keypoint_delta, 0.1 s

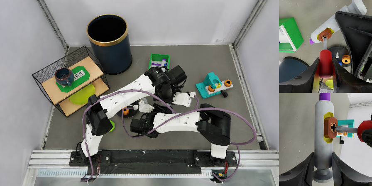R 113 847 374, 30 39 87, 46 -86 23, 32. L 79 771 405, 25 95 18, -32 26 -91, 22. Camera 965, -3 87 48, 100 3 0

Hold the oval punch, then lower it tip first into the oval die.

R500500500515472507485527493 L501507501507493520493505480
